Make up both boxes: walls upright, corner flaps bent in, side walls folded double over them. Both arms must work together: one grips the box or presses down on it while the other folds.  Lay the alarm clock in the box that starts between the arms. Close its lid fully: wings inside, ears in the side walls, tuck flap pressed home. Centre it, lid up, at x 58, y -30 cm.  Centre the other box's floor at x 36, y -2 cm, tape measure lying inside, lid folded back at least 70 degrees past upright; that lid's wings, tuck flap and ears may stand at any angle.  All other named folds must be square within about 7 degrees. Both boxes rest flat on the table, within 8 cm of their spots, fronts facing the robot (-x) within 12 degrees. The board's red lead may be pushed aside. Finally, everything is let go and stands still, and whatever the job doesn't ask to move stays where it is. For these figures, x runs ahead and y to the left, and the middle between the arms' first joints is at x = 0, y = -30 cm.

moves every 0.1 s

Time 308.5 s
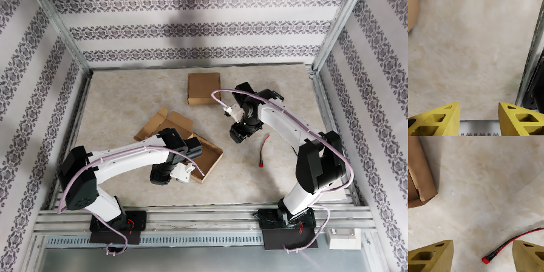C560 R529705368490599511579501561047 L448705329462592506493503400029

R525507487492531500500 L483496499499472495500
R526507488492531500500 L486496499499472495500
R526508487492531500500 L487497498500473495500
R527508487492531500505 L490498498502473495500
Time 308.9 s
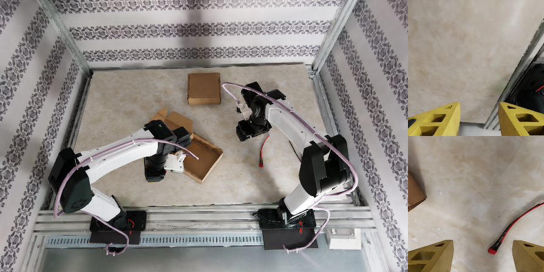C560 R535705367492599511593504536048 L443704330467594496521503402029

R526508487493531500505 L493498498505473495500
R526508487493531499505 L495499499507473495500
R526508486492531499500 L497500499508473495500
R526508487492531499500 L498500501509472494500
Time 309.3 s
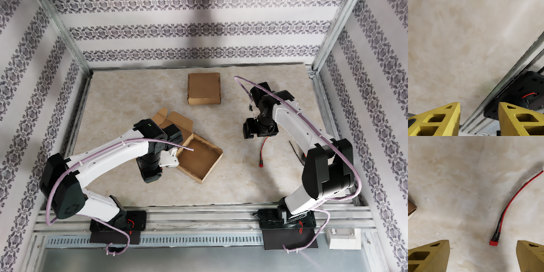C560 R542705367493599511599506508053 L440703328471596494544508411029

R527508486492531499500 L500501504510472494500
R527508486492531499500 L502501506510471493500
R526508485492531499500 L503502508511471493500
R526508485492531499505 L504502509512471492500
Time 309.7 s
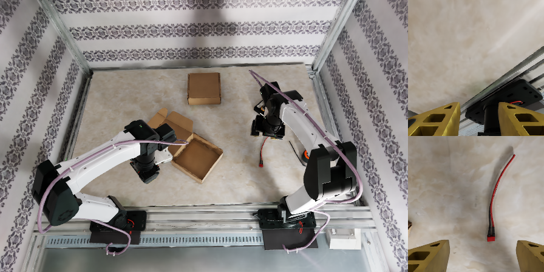C560 R549705366495599510598507480054 L438703327475597495566513426029

R526508485492531499505 L505502510512471492500
R526508485492531500505 L506501510513471492500
R525508485492531500500 L506501511513471492500
R524508484492531500500 L505502511513471492500
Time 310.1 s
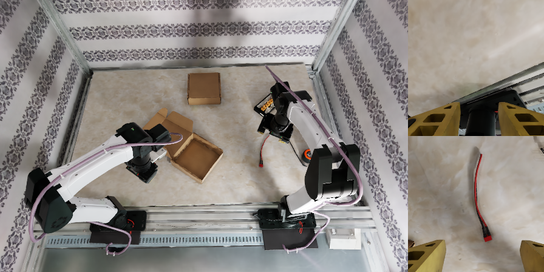C560 R556705365497600509588507453060 L437702327480598498583516447029

R524508483492530500500 L505502513513471492500
R524507483491531500500 L505501513514471492500
R524507483491531500500 L505501514514471492500
R523507484491531500505 L505500514514471492500
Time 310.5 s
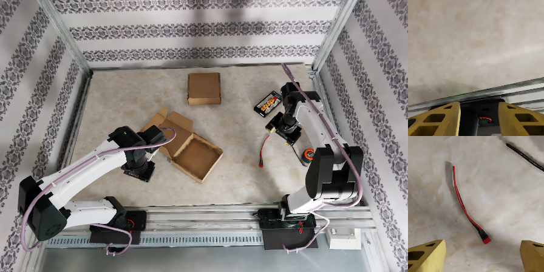C560 R563705364498600508571507429061 L436702327485599502595515471029

R523507484491530500505 L504500515514471492500
R525507484491530500505 L504500516515471492500
R528508485491530500500 L503499516515470493500
R535509484492525500506 L502499517515471493500
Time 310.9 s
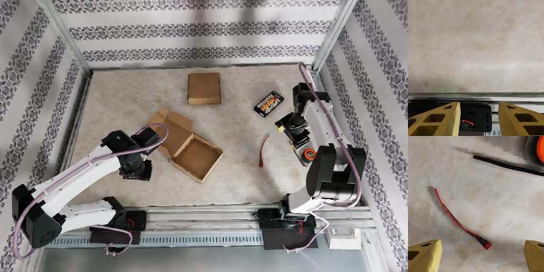C560 R571705363498600506548506412067 L436702327489599506599512498029

R541510484492519500505 L502498518515472494500
R532510485492512500500 L502499518514478495500
R532514486492505500507 L503498518514480496505
R532516487493501501507 L503499518513481496505
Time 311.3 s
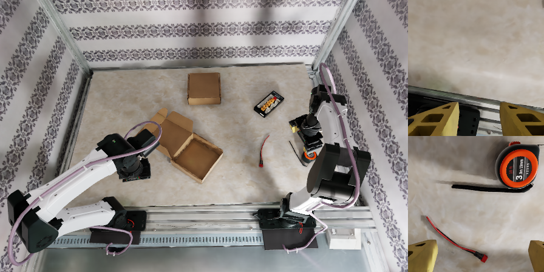C560 R583705360500600506534505406075 L435702327490599511598508520033

R534519487493499501500 L503498518513482496500
R527518490493498501500 L504498517512485497500
R519521493494497501500 L505498517510490497500
R515523495495497501500 L505498516509494498500
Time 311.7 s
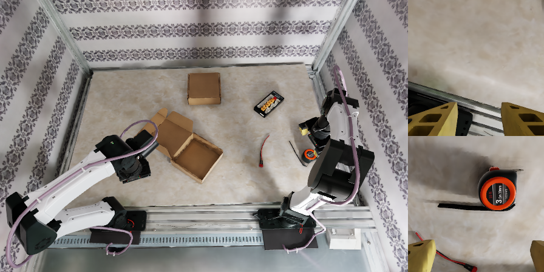C560 R591707358500600504534504406077 L434702328489599513594506532034

R515524495495498501500 L506499516508497498500
R512525494494499502500 L506499516508498499500
R510524493494499502500 L506499515508498499500
R508523493494499502500 L505499513507498499500
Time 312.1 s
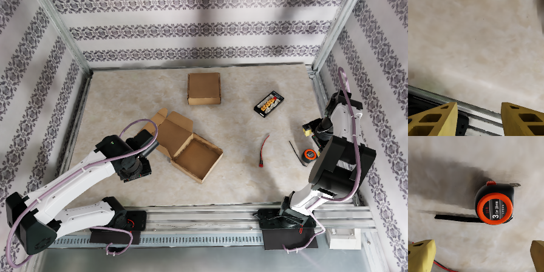C560 R595709358500600505535504406077 L435702330490598517594504535034

R507522492494499502500 L504499510505499499500
R507522493494500502500 L503500506
R507523492494500502500 L502500503
R505521492494500502500
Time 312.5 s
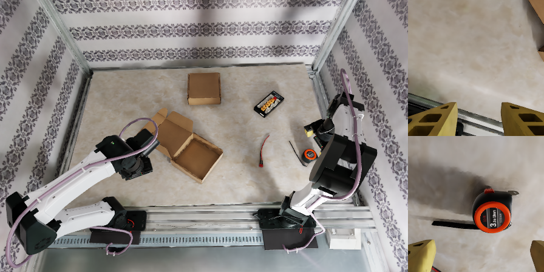C560 R598711358501600505535504406077 L435702332490597521593502536034

R503519492494500502500
R501517492494500503500
R500517492494500503500
R500514493494500502500
